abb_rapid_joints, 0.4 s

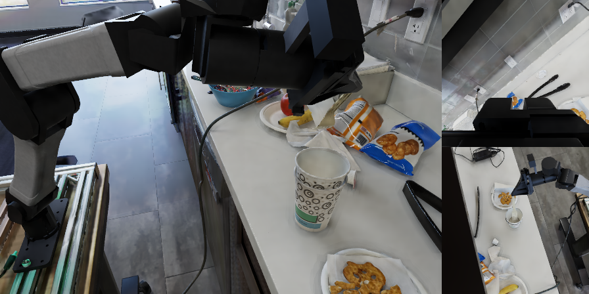R joints -34 121 134 -24 -31 35, 541 -230 294, 99 -5 -16, -14 -76 -64, 0. Camera 311 -540 445, 16 82 -56, 98 -22 -3
MoveAbsJ [-33.8,121.0,134.1,-23.8,-30.7,35.1], vmax, fine, tool0;
g_MoveTo 0.4;

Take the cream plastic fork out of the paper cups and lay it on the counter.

MoveAbsJ [-34.0,120.4,133.0,-23.7,-30.5,35.8], vmax, fine, tool0;
g_MoveTo 0.0;
